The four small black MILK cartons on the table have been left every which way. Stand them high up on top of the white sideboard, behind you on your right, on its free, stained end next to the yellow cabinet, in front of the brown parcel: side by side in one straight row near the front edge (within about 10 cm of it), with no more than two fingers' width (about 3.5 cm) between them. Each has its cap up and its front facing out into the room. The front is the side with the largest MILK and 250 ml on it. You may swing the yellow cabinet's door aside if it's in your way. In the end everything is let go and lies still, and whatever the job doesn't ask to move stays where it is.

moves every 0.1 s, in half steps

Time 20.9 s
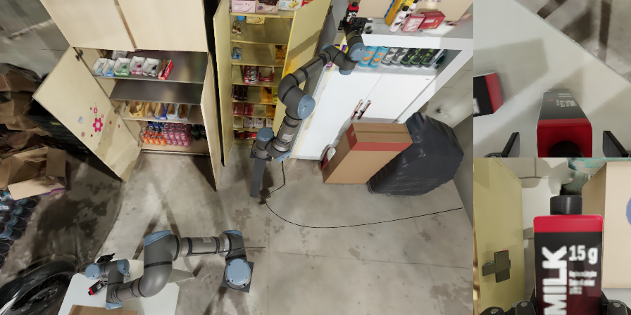C560 R669696601509500600600500491051 L323906275501600500587499550079

R502522519 L501512502
R502520510 L501510502
R501516506 L501506502
R502510504 L501504502
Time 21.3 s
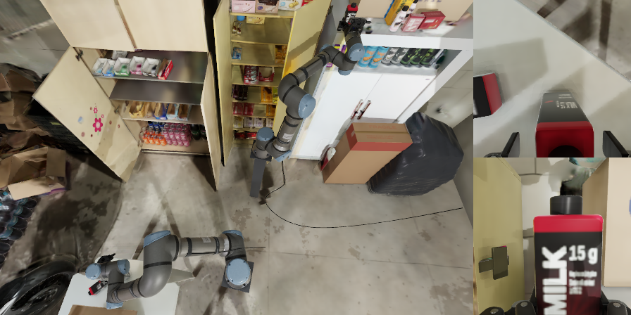C560 R669698602509500600600500491051 L323908275501600500587499550079

R501508502
R501506502
R500504500
hold
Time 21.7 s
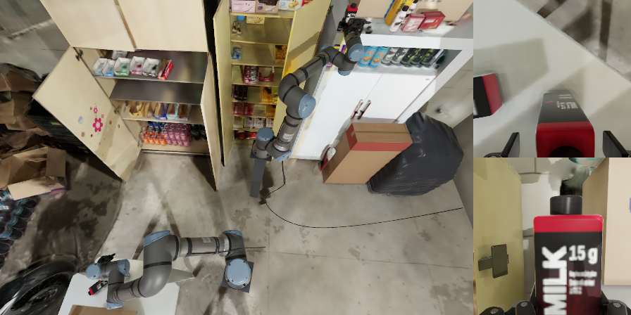C560 R669699603509500600600500491051 L323908275500600500587499550079

hold
hold
hold
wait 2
R500498500500500500514 L500498500500500500460
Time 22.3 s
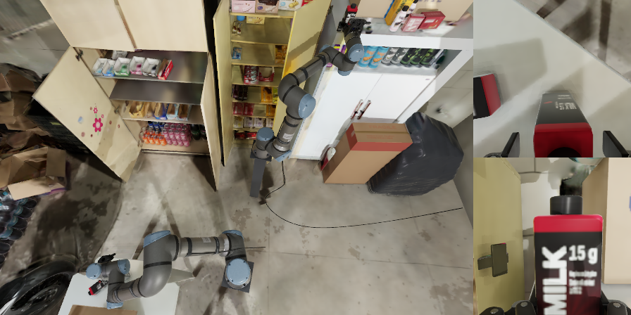C560 R669699603509500600600500491051 L323908275501600500587499550079

R500498500500500500511 L500498500500500500460
R500500500500500500511 L500498500500500500460
R500500500500500500511
R500500500500500500511 L500498500500500500460
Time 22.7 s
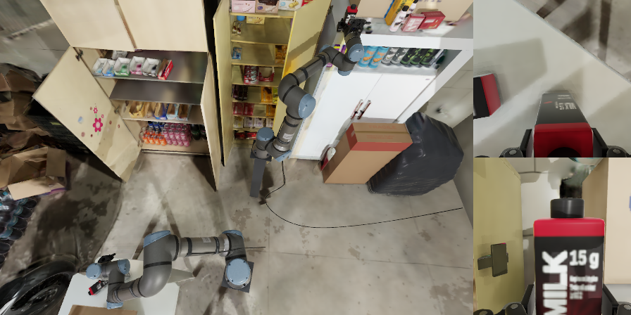C560 R669699603509500600600500491062 L323908275501600500587499550050

L500498500500500500460
L500498500500500500460
L500498500500500500460
L500498500500500500460
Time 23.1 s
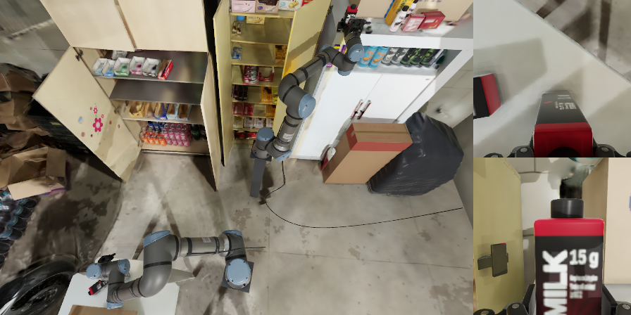C560 R669699603509500600600500491061 L323908275501600500587499550043

R499500483 L500484500
R498498468 L497470499
R495500427 L497434499
R492502393 L497404499
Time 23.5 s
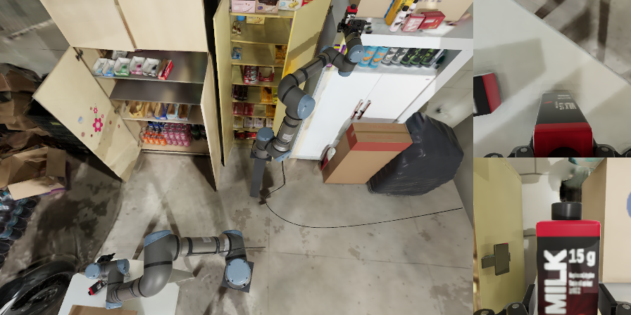C560 R669699599509500600600500491061 L324905275501600500587499550043

R487504349500502500500 L512378512498504501490
R482506314500506500500 L529360524497508499490
R471512291502512499500 L567354548497518497490
R463516277502518499500 L600354568495526494490
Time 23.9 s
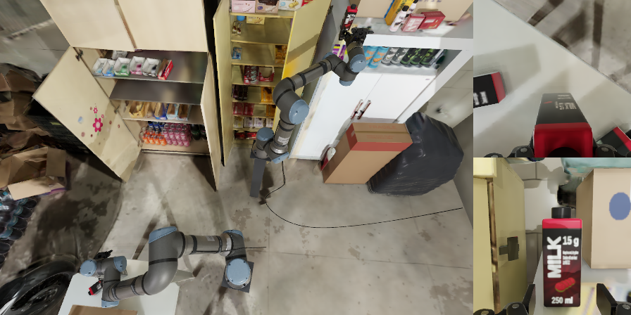C560 R667699582510500599599500490061 L326891277501600500588499548043

R449526272504522498500 L631360583494532492490
R439532273504526498500 L650366591491536491490
R427542276504530498500 L665374593491540491490
R419550278504532498500 L675382593491542491490
